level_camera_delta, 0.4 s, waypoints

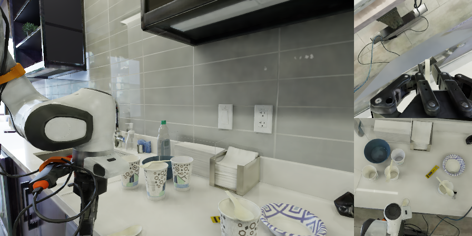R -216 326 440, -11 99 -3, -30 0 95, 24. Camera 345, 0 10 100, 100 1 0

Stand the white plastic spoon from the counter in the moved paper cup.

R499519504500500500499
